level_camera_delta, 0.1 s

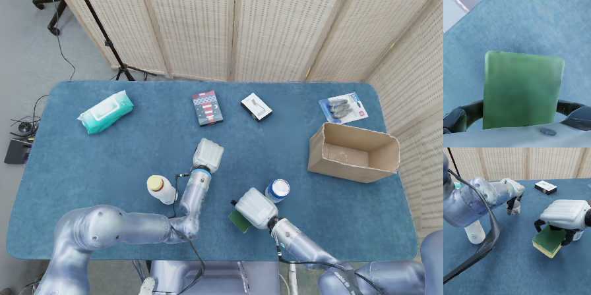R 87 765 83, -10 98 -15, -78 1 62, 57, tips -11 95 115, -24 144 132, -26 82 77, -42 82 68, -57 81 56. L -38 783 255, 0 100 0, 41 0 91, 58, tips 8 89 121, 24 139 140, 34 78 102, 40 80 69, 56 80 59. Camera 854, 1 93 37, 100 -1 0

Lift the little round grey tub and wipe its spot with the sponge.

R513497476501494500455t500500500i500500500 L514534491500500500453t500500500i500500500
